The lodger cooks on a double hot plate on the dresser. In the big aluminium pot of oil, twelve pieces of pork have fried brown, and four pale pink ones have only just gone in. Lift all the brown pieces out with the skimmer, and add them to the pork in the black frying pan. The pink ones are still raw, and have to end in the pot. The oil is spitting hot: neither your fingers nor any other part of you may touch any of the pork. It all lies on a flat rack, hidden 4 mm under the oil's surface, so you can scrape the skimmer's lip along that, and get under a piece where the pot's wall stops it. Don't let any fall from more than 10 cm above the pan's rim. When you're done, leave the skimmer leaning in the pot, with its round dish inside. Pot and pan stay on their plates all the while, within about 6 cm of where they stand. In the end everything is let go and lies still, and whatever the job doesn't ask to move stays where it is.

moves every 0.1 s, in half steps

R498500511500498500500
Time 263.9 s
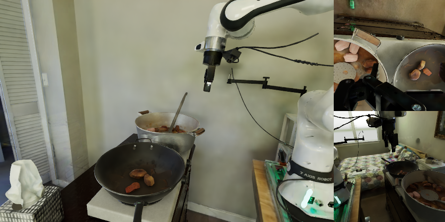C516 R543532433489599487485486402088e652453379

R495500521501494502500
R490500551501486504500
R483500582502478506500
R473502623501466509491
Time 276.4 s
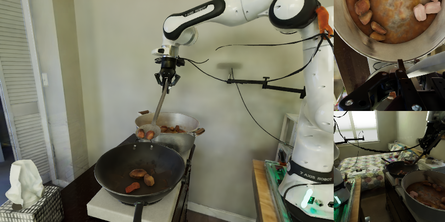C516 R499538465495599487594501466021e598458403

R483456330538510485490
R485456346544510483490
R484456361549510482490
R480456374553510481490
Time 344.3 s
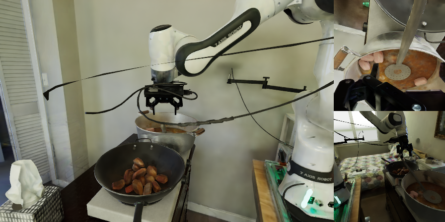C516 R500557430507593537400505505088e606452388

done
